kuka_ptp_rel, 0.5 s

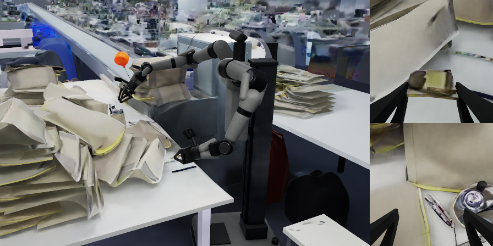R joints -52 52 -42 -72 69 39 -10, 608 -342 188, 65 20 -74, 20 -98 -9, 75. L joints -26 97 -74 -103 47 -48 -22, 310 316 113, 62 -66 -42, -75 -65 -8, 54. Camera 443 1799 812, -10 -93 -34, -99 10 0

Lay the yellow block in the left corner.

R: PTP_REL {A1 0.76, A2 -2.18, A3 1.71, A4 3.80, A5 -2.59, A6 -2.52, A7 -0.37}
R: GRIP(76.5)
L: PTP_REL {A1 2.98, A2 -0.82, A3 0.75, A4 5.16, A5 4.79, A6 -4.33, A7 -3.77}
L: GRIP(12.5)
